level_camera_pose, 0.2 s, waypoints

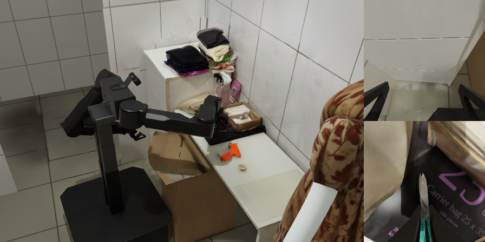R 198 1205 1771, 12 96 26, 89 1 -46, 11. L -279 1443 1977, 72 52 46, 45 15 -88, 100. Base. Camera 1239, 0 56 83, 100 0 0
R549801693512596526589501454011 L430861744572552546545515412100 B500500500

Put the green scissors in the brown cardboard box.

R550791693514595527589500454000
